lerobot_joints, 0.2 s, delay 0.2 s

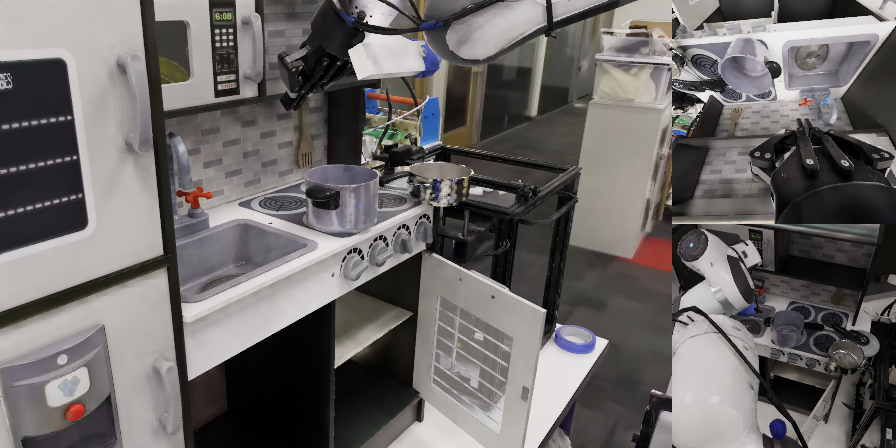R joints 21 4 0 -102 -27 142 45, 694 221 743, 66 -5 -75, 14 99 5, 9. Camera 156 884 886, 53 -77 -36, -82 -58 1
{"j1.pos": 21.3, "j2.pos": 4.3, "j3.pos": -0.3, "j4.pos": -102.2, "j5.pos": -27.1, "j6.pos": 141.5, "j7.pos": 44.6, "grip.pos": 10}

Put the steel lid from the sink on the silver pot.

{"j1.pos": 26.2, "j2.pos": 26.0, "j3.pos": 0.3, "j4.pos": -74.7, "j5.pos": -20.1, "j6.pos": 111.9, "j7.pos": 62.3, "grip.pos": 27}
